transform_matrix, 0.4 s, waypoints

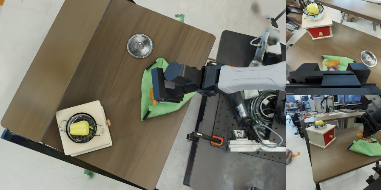R 417 53 94, 62 23 -75, 36 -93 1, 28. Camera 417 316 1199, 6 -22 -97, -96 -28 1
matrix: 0.696 0.363 0.619 0.417 0.280 -0.932 0.231 0.053 0.661 0.013 -0.750 0.094; gripper: 0.028

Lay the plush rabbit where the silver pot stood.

matrix: 0.713 0.030 0.701 0.404 0.052 -0.999 -0.009 -0.113 0.700 0.043 -0.713 0.095; gripper: 0.023
